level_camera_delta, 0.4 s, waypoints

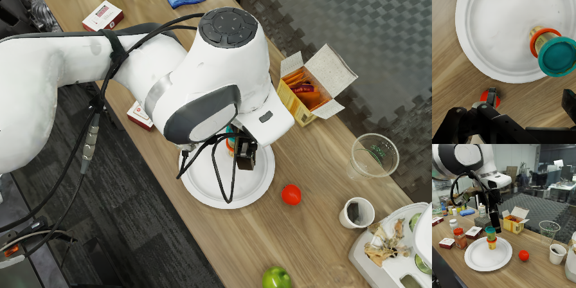R 73 686 280, 17 99 -3, 16 0 99, 72. Camera 833, 0 93 38, 100 0 0

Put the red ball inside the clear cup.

R581557441500552500497
